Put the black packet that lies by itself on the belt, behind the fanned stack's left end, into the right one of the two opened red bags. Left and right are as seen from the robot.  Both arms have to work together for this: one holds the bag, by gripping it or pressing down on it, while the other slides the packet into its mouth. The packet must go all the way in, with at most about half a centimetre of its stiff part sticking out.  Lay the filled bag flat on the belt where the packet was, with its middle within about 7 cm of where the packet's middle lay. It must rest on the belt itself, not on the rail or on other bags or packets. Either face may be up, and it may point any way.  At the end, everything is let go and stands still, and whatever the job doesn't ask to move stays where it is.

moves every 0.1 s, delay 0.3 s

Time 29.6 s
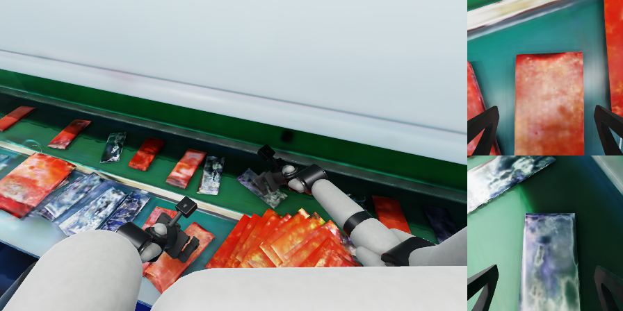C546 R523665381449570550569500572089e573596279 L466665323530587540580500440089e428591230

R502509505 L500509506
R500505505 L498509505
R501503504 L499505504
R502503503 L499504504
R502504503 L500504504
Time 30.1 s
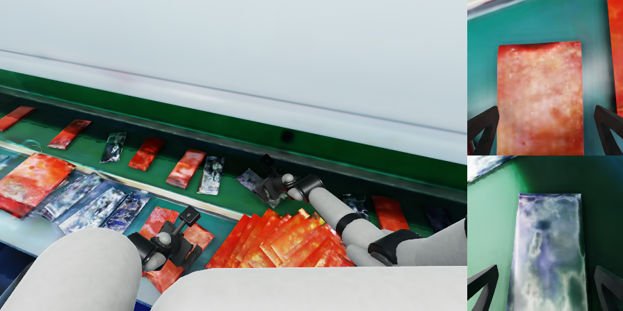C546 R525675380449571548569500573089e568595282 L467674321530587539579499439089e430592230

R502502503 L499504503
R502501503 L500503503
R502501503 L500503504
R503501503 L499502504
R502501503 L499501503
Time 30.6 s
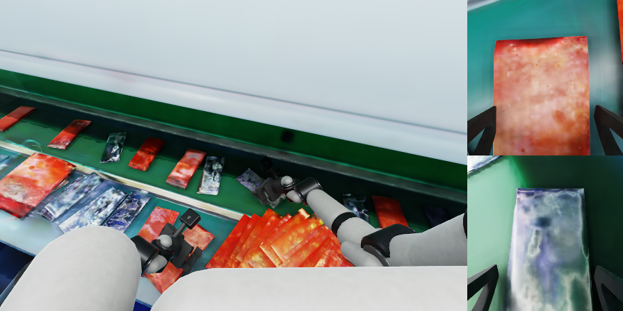C546 R524678380449571549569500573089e566594284 L467677321530587539579500439089e431593230

R502500503 L499501503
R502501502 L500501503
R503501501501501501460 L500500503500500500460
R503501500500501501460 L500499503500501500460
R504500500500501500460 L499498503500501500460
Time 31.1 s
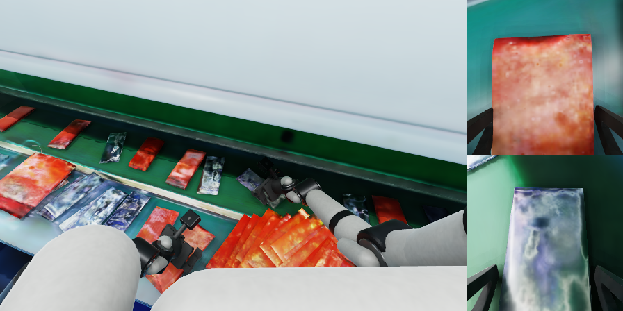C546 R524679381448570549569500573089e564594286 L467679321530587539580500439089e431594231

R503500500500501500460 L499498503500500500460
R504501500500501500460 L500498503500500500460
R503501500499501500460 L499499502
R502500500
hold
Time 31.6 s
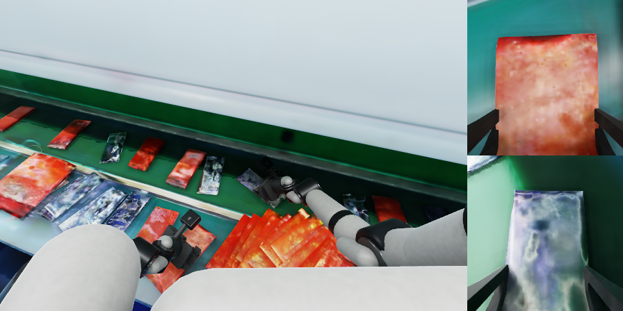C546 R524679382448569549568500573068e564593286 L467678322530587539579500439078e431594231

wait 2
R501493499 L500492500
R501485500 L500485500
R494471496501500501490 L499469506499493499490
R491465491501502501490 L493457512497485499490
R492466486502501498490 L498455519497482497490
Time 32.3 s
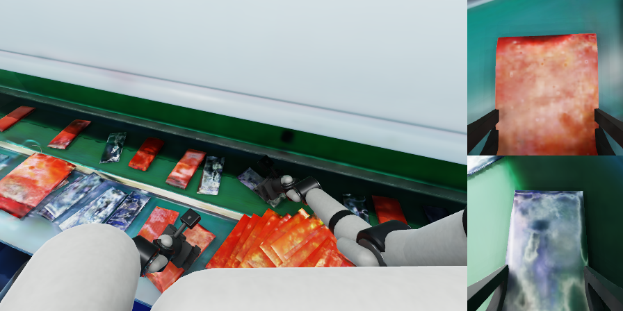C546 R524677382448570549569501572068e565594285 L467677323530587539579500439078e432594232

R498471483502500496490 L504458525497482495490
R504480483503500493490 L506468532498483494490
R505487485505499492490 L504473538501484495490
R503492486504499493490 L505480531501488495490
R503495486504499493490 L504489529500488495490e521509525
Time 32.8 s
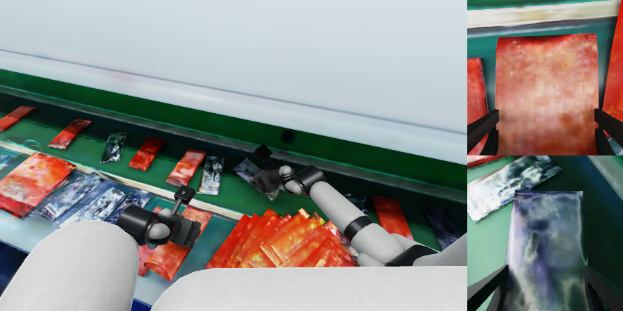C546 R521660378450569552570496571068e575598276 L467659330525589539592491461078e437598234

R503495487505498492490 L504492534500486495490e526508529
R500496488504498493490 L504492532500488496490
R500498488503499494490 L506493533501488495490
R498497487504499494490 L505497534501486494490
R497498488504498495490 L503497529501488495490
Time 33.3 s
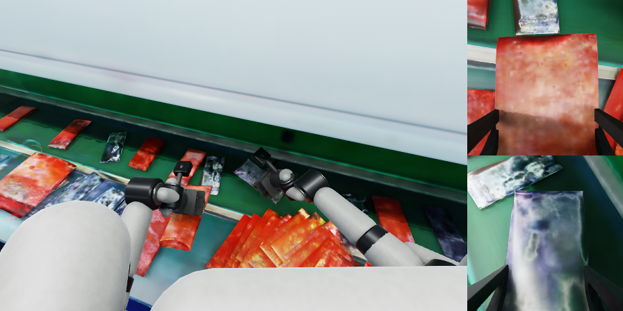C546 R522656372457571556567483572068e581598270 L469653346523586545597484483078e450605247

R496499487504498495490 L502496531501488496490
R496498488504499494490 L500499536501485496490
R495498489503499496490 L501498530502488496490
R493499489503499497490 L503497530502488496490e534494523
R494498488504499496490 L499502533501485496490e540491527
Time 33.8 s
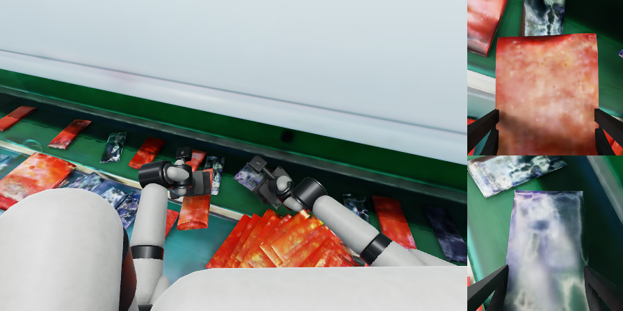C546 R521655366463571560564473572068e583598267 L472653361521584549597475503078e464607259

R492498488503499497490 L505500528502488495490
R491499488502499497490 L508497529503489495490
R492498489503499496490 L501501533502485496490
R491497490503499498490 L498501525501488497490
R491498490503499498490 L502498525502490497490e524480523
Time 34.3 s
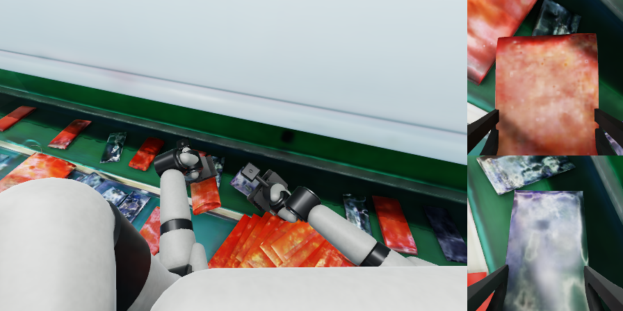C546 R518655361466570563561466572068e583599265 L473655376515582555592468523078e479603272

R492498490503499498490 L498501525502488497490e524477525
R489498490 L505500525503489495490
R494498494501500499490 L507496517502494497490
R496497495 L500496513501494499490
R493496495502500499490 L495501511501493499490
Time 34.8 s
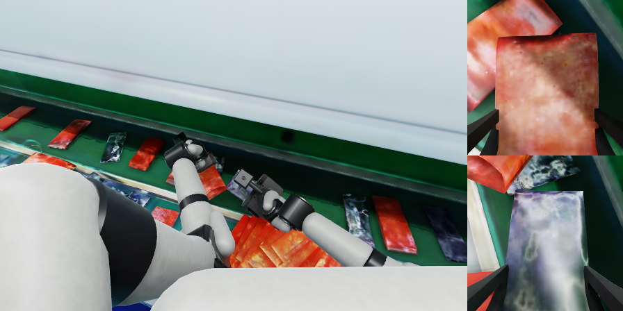C546 R514655356467569565559461571068e583600263 L471657388506580560583463541078e488595284

R492497495 L497502511501494499490
R494498495 L498501509500495499490e504483513
R495497496502499500490 L498498509500495499490e504483513
R494496497 L500495510502496499490
R493496496 L501497509502496499490
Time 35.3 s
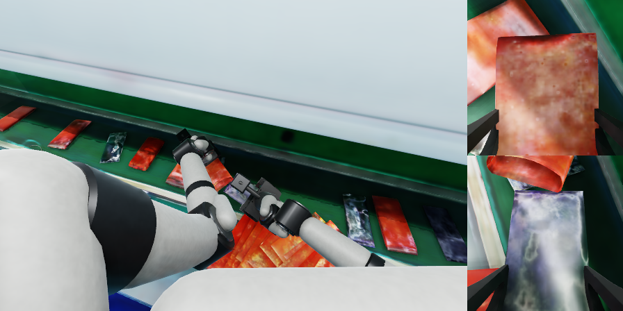C546 R513656354469569565558459571068e582600262 L472658395502579562577460549078e489588291

R493496496 L498500507501495499490
R494496497 L496501504499496499490
R496496498 L495498502
R496496499 L492497501
R496496499 L494501498
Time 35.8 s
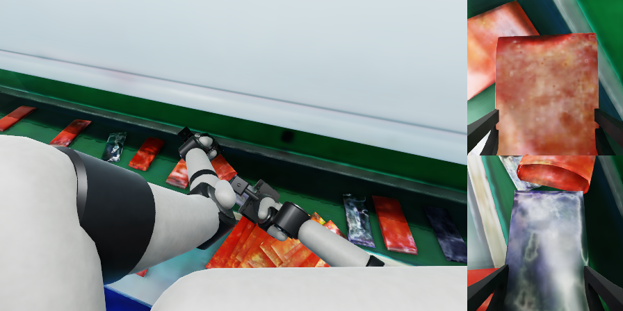C546 R512656352469569566557458571068e582600262 L475658399501577564574456551078e489582295

R496496499 L494501498
R496496499 L493500499
R497497500 L493500499
R499498500 L495499499
hold
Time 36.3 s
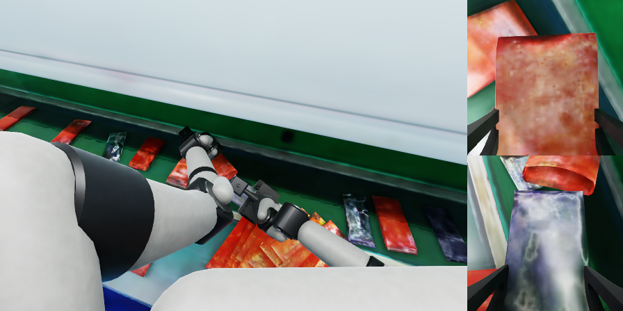C546 R512656352469568566557458571068e582600262 L475657400501577564574456552078e488581296

L501502498
hold
hold
R498499502
R497499503
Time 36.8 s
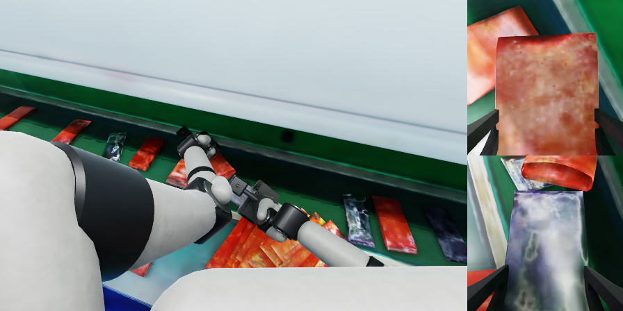C546 R511655352469568566557458570068e582600262 L473657400500577564573457552078e488581296

R496499505500500499490
R496500506
R495499509
R496498509
R498499506
R499499506500501500490e494502499
R500500506e493502499
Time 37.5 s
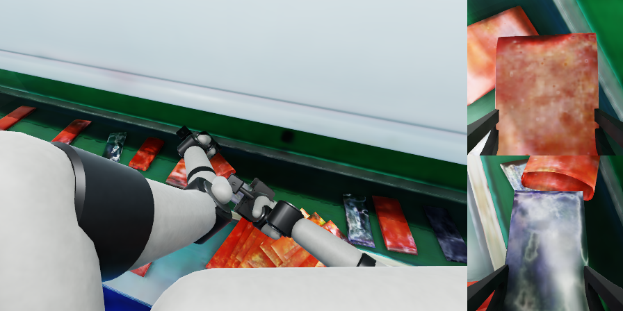C546 R508655354469568567557458570068e579601263 L473657400500577564573457552078e488581296

R499500505499501501490
R503500506499502500490
R504500507
R503500506500502500490
R504500505
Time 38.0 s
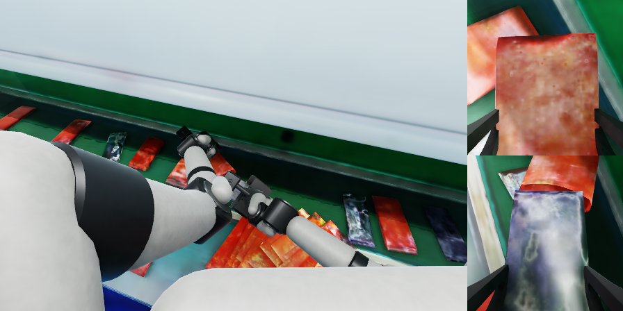C546 R506654356469567567558457569068e577602264 L473657400500577564573457552078e488581296

R504500504
R504501503
R504501502
R504500502
R503500502
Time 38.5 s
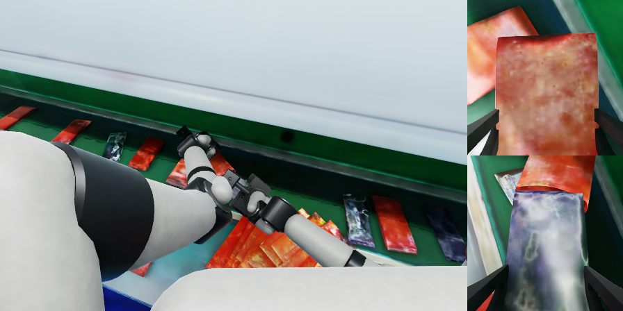C546 R506654357469567568559457569068e576602264 L473657400500577564573457553078e488581296

hold
hold
hold
hold
R501499503500499500490
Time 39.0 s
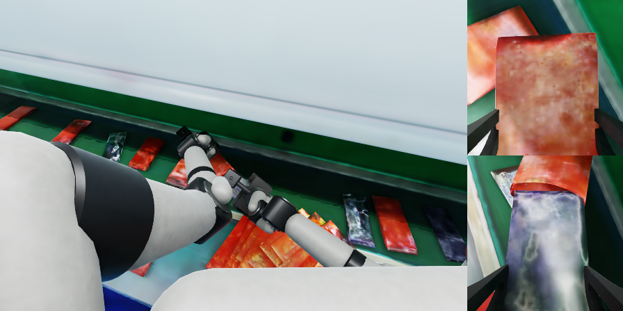C546 R507654358470567568559457568068e576602264 L473657400500577564573457553078e488581296

R501500505
R499500505
R496497505
R494497505501501501490
R493497505501502501490
R491498505502504501490
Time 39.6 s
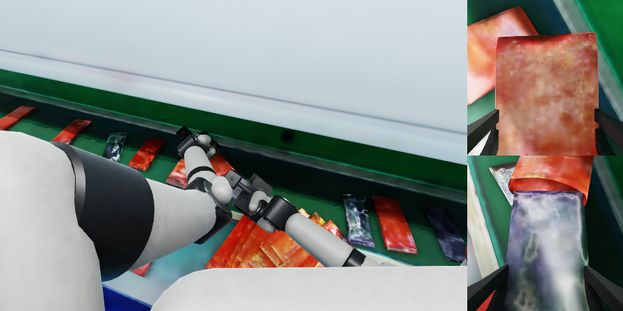C546 R507656359470568567559458569068e574602265 L473657400500577564573457553078e488581296

R491499506503505501490
R488500508503507502490
R485500510503507503490
R483498512503506503490
R484497513503505502490e471503500
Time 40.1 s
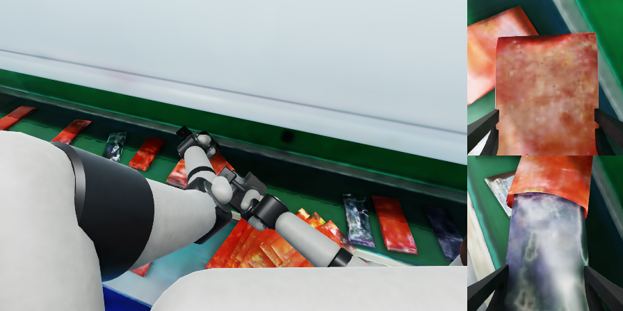C546 R503656361474566571564457563068e568604265 L473657400500577564573457553078e488581296

R487497512502504502490e473503499
R490497506
R492497505
R493499506
R493498507501500500490e487499501
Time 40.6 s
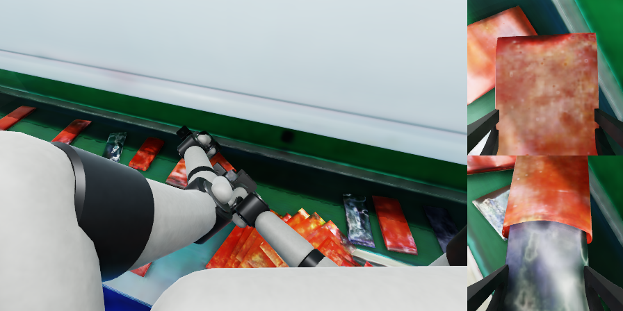C546 R497656366478562575571457556068e556605266 L473657400500577564573456553078e488581297

R492496507e486500500
R491498505
R492499505500500501490
R495499505
R497498503
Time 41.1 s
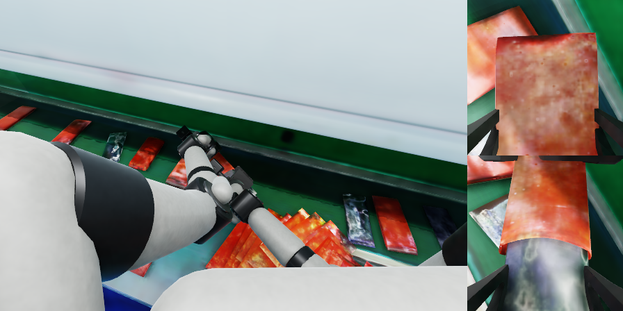C546 R495656369479562576571456555068e552605266 L473657400500577564573456553078e488581296

R497497501e496500498
R498497501e496500497
R497499500
R497499499
R498498499
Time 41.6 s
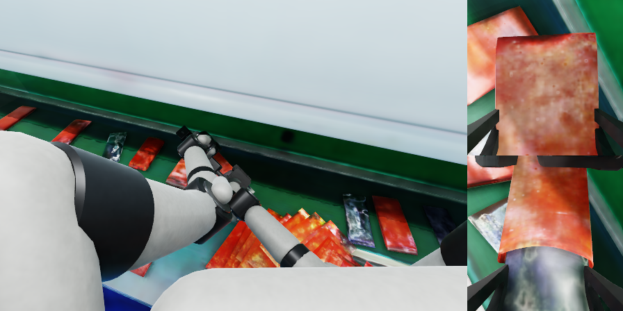C546 R494656371480562576571456555068e550605267 L473657400500577564573457553078e488581296

hold
hold
hold
hold
hold
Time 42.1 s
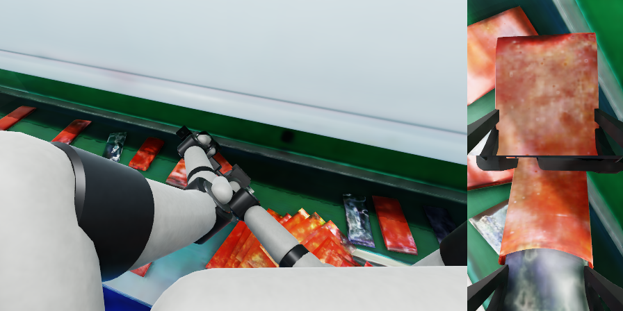C546 R493656371479561576571456555068e549605267 L473657400500577564573457553078e488581296

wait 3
R500499500500501500523
R500499501500501500523
R500499501500500500520
hold
R502501500
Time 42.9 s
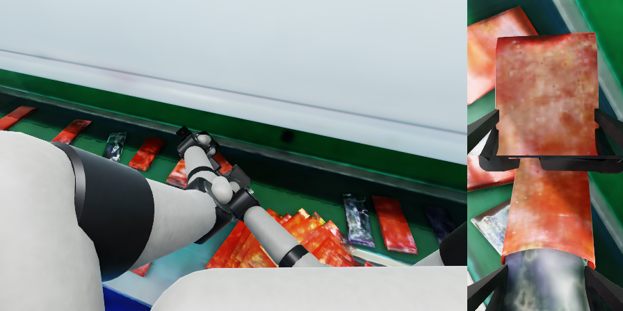C546 R493656371479561576571457555077e549605267 L473657400500577564573457553078e488581296

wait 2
R511504489501500501500
R521509479
R524515473501500501500
R522520469500499501500
R524515471501500502500
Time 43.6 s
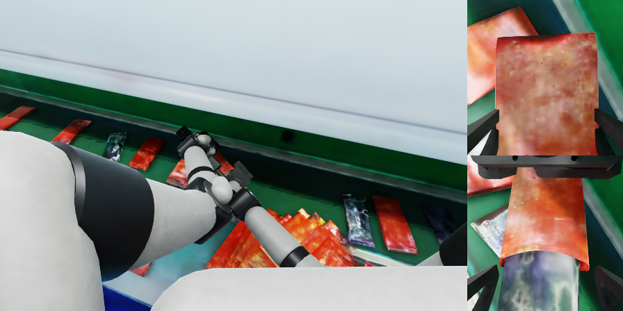C546 R494654370478559578572456554089e550606264 L473657400500577564573457553078e488581296

R524511476502501501500e514505468
R524512475502501501500e513504467
R522513471501499502500
R522514472501499501500
R514509484500500500460
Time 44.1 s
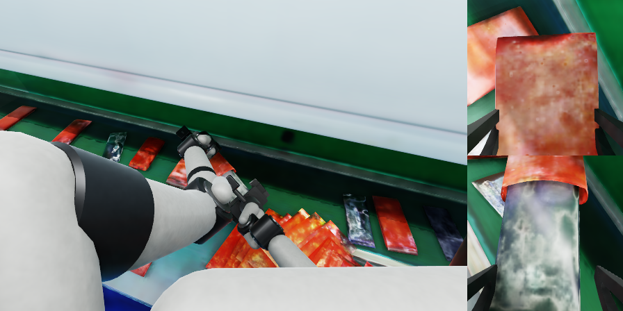C546 R507661357476556580573457552089e561609250 L473657400500577564573457553078e488581296

R502503493499500501460
R499497500500500501461
R499496502501500501481
R499497501
R499497501
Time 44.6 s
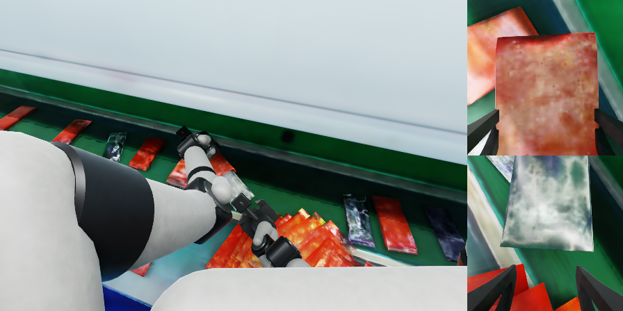C546 R513666349476556579572456554047e566610242 L473657400500577564573457553078e488581296

R500498501
R500498501
R493496510502499501500
R486495519503499502500
R479491527504498503500e478500519
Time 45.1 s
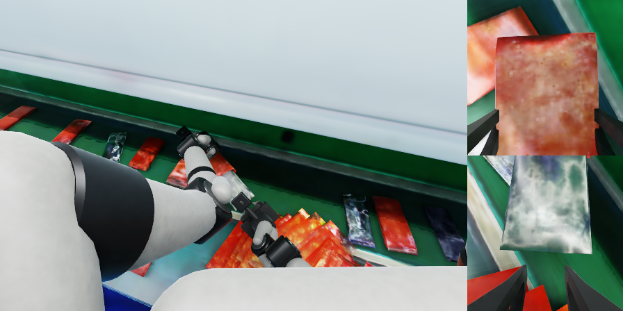C546 R513665349475556579573457553035e565610242 L473657400500577564573457553078e488581296

R476487531505498503500e476499521
R476488530504498503500
R485492518
R489494517502499501500
R488497517502498500500
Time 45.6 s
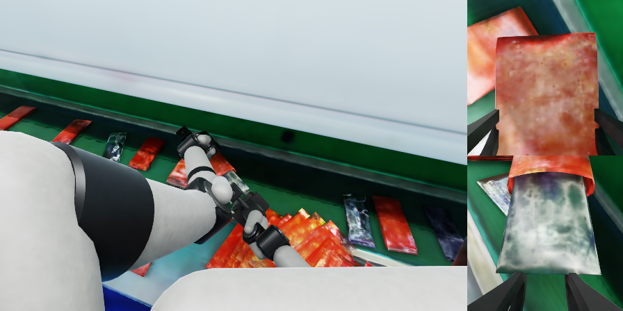C546 R505663359471550581573457553035e559610249 L473657400500577564573457553078e488581296

R487496518
R489493517502499501500
R492494514
R496497507e490498502
R496499505501499500500e490499501
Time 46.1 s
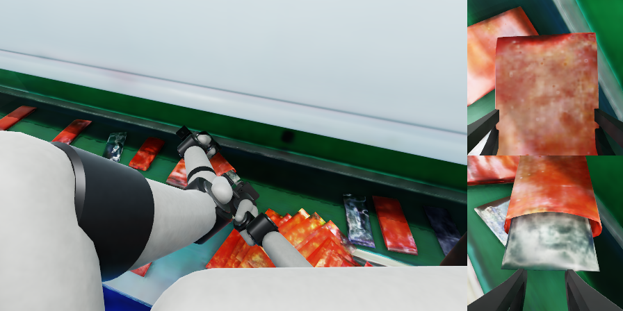C546 R497661368467547582573457553035e553609257 L473657400500577564573457553078e488581296

R495501504
R493502503
R494500505
R495497508
R496497507
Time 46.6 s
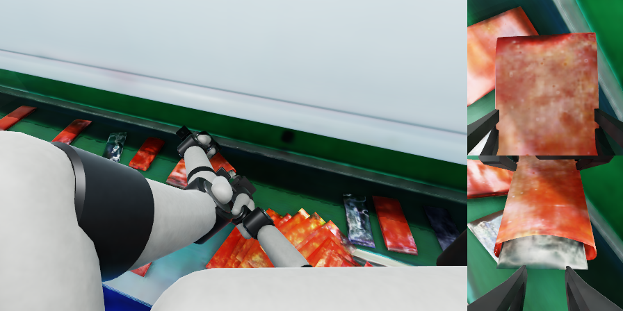C546 R495660371467545583573457553035e549608260 L473657400500577564573457553078e488581296

R497499504
hold
hold
hold
hold
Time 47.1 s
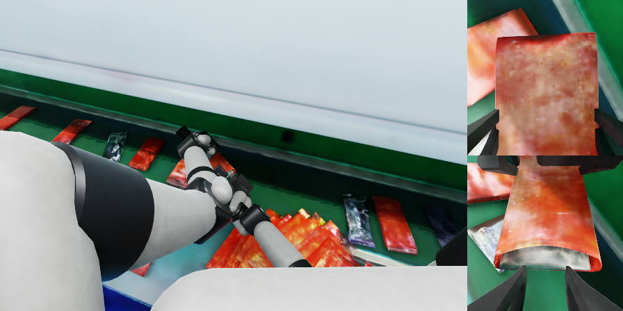C546 R493660373467545583573457553035e548607262 L472657400499577564573457553078e488581296

R509499489
R517500478
R527502478499496501500 L501498500500505502490
R531511477495491502500 L501498500500510503490
R535506484496490502500 L502498500500512504490
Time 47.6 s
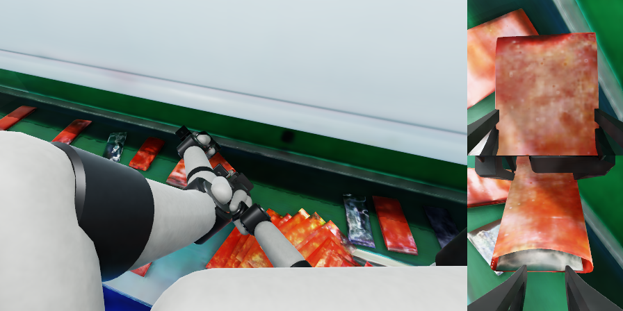C546 R495656373467543584574456551035e549607260 L472657400499577564573457553078e488581296

R527500493498494501500 L497499500500507504490
R523499492498493501500 L499500499500508504490e499498501
R526498490497491503500 L504500499499512504490e497499501
R535498491497491502500 L504498500499512504490
R539502490496491501500 L508498502500514504490
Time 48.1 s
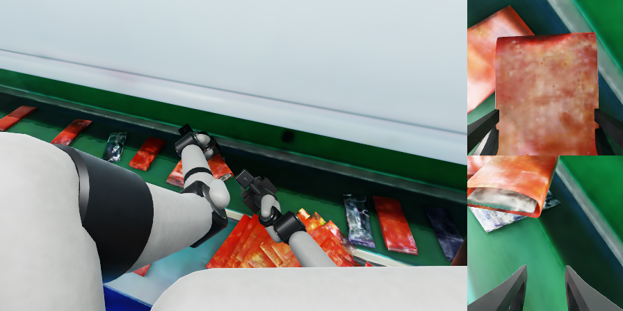C546 R510657366455545577568461563035e565609252 L473657399505578562584463540078e486583296

R532499489496489502500 L507500500500515505490
R527499492497491501500 L505500500500512505490
R528499492496491501500 L511501500500513506490
R530497491495490503500 L517502500500517507490
R533498494495490502500 L526503500500519507490
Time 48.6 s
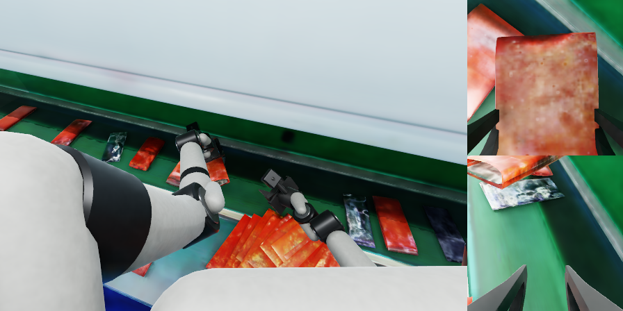C546 R526656364443547568559466573035e577607250 L477657399513579560592468522078e483583296

R527499496495491501500 L528502501501518507490
R516501495495492502500 L531502500501517507490
R512501496495494502500 L533503500501516507490
R508501497496496501500 L525501501501512505490
R504500498497497501500 L529498501501512503490
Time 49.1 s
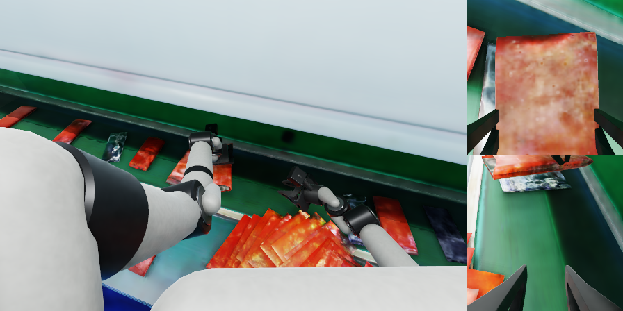C546 R539655362432549554548474584035e587603251 L489661398521582553598479494078e481581297

R503501498496497501500 L533497502502513503490
R503503499496497500500 L533501500502513504490
R504502499496497500500 L535507495501513504490
R503501499496497501500 L537509492500513503490
R504503498497497501500 L533510492500513503490
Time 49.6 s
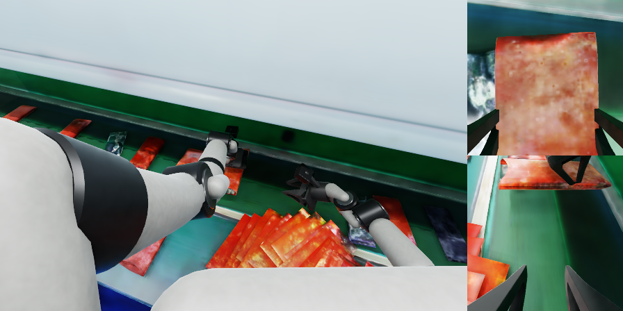C546 R542654361427551546542480588035e590601254 L502662396524584548595489472078e484575301

R505503497496497501500 L533509490500514503490
R506501497496496500500 L536509488500515503490
R507501498497497500500 L531508489500512502490
R509501497497497500500 L528508490501513502490
R509500495496496501500 L527508488501513502490e515507492
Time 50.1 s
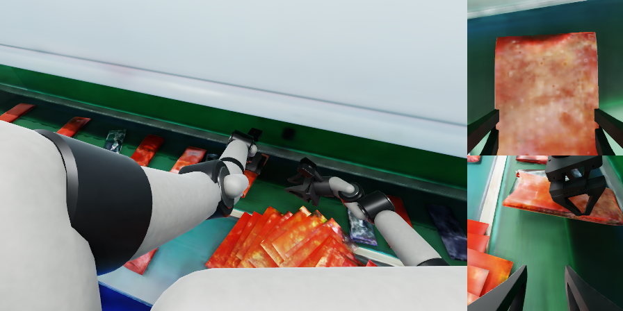C546 R543651361424552539538485591035e592599256 L517663393528587542587496450078e491574301

R511500496497497500500 L526508486500512502490e516506492
R507500498 L516511493500507500490e512509495
R501501498 L506512501e509512497
R500503497 L505514501
R501506496 L505514499
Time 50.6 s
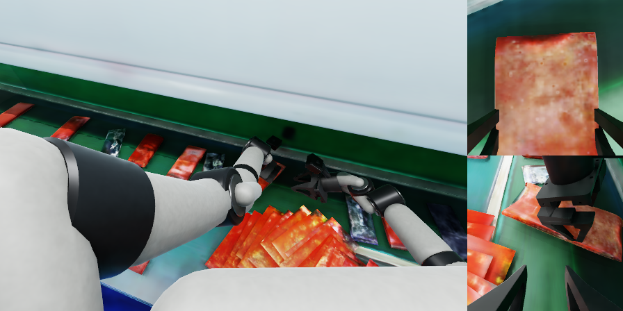C546 R547648361423554534533489594035e595597257 L529666387532588535575500433078e495576299

R501507496 L504512499
R500507495 L504507500
R500504496 L503506501
L503506501
L502508501
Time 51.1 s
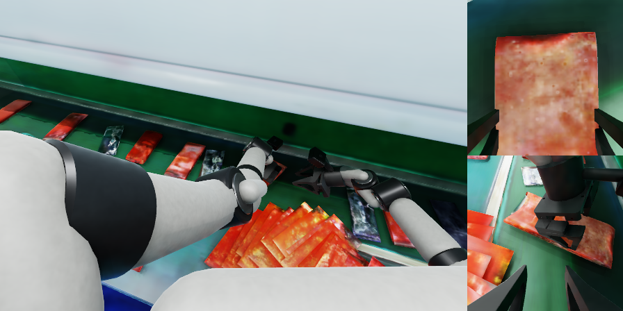C546 R547643361423554534533488594035e597595257 L530666387532588535574500433078e497576298

L502507501
L502505501
L502502500
L502501500
hold
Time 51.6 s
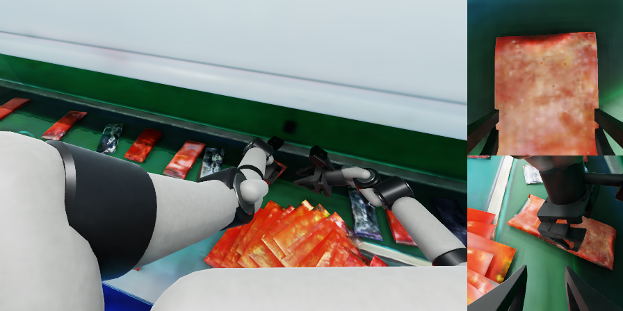C546 R548641361423554533533489594035e598595256 L530666387533588535574500433078e497576298

hold
L497501501
L498501500
hold
hold
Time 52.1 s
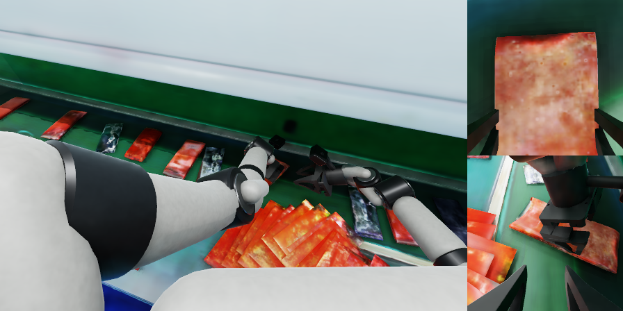C546 R547640361423554533533489594035e598595256 L532665387534587536574499432078e498576298

Le504500498
L500500501501500501514
L501501500500500500513
L500500501500500500511
hold
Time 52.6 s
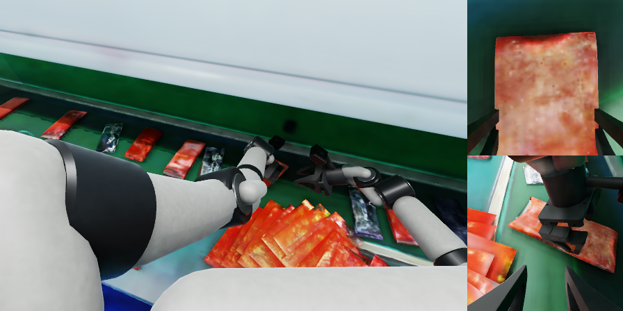C546 R547640361423554533533489594035e598594256 L532665387534587535573499432078e497576298

hold
hold
L501502499
L501502499
L501502499
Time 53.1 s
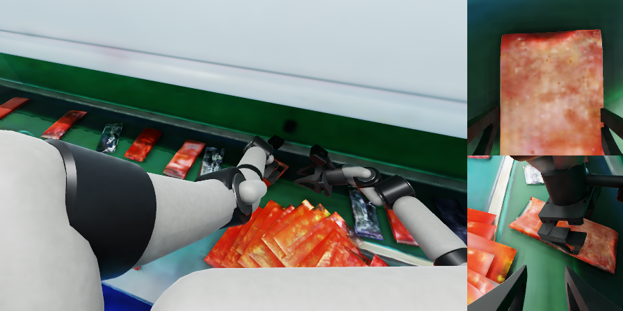C546 R547640361423554533533489594035e598594256 L531665387532588536574500432088e497576298

L501502499
hold
hold
hold
R500494500e500494501 L500494500e500494500
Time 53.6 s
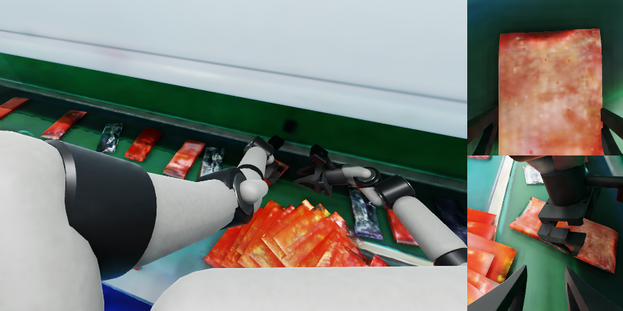C546 R547640361423554533533489594035e598594256 L531665387533588535574500432088e497575298

R500487500e500487501 L501487500e500487500
R500481500e500481501 L500481500e500481500
R500478501e500478501 L500478501e499479500
R500477501e499478501 L500477501e500478500
R500478501e499478501 L499477501e500478500
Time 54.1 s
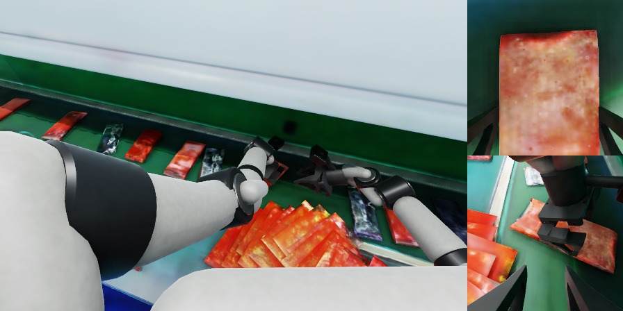C546 R548640360423554533533489594035e599594256 L531666387533588535574500432088e497576298

R499477501e499478501 L500477501e499478500
R499483501e499484501 L500484500e499484500
R500490501e499491501 L500491500e499491500
R501497501e499495501 L497497500e500495500
Re499497502 L493500501e501497500
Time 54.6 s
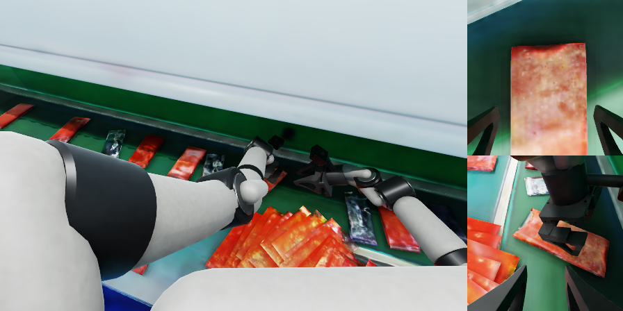C546 R547640360422554533533489594035e599595256 L532665387534587535573499432088e497576298

Re498497501 L494498503e503496500
Re498498501 L496497502e504496499
L498497502
Le505496499
Le505496499
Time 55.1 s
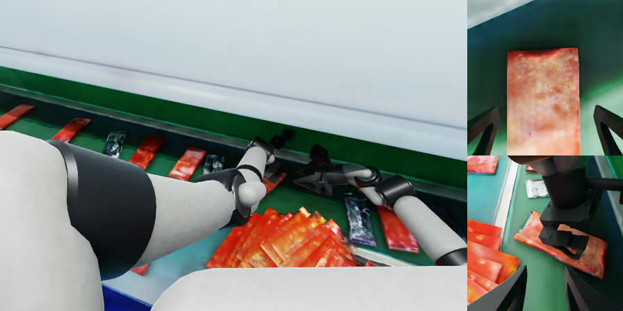C546 R547640360422554533533489594035e599594256 L532665387534587535573498432088e496576298

L499498501e505496499
Le505496499
Le505497499
Le506497498
Le506497498
